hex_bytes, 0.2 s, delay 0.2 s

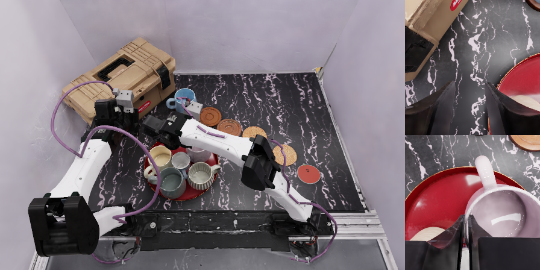R -74 723 423, 22 71 67, 92 7 -38, 6. L -284 703 462, 5 65 76, 100 0 -7, 35. Camera 852, -2 86 51, 100 3 0

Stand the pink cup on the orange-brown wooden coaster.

7F28048047FB8007FBFFF8008008008008008009BA
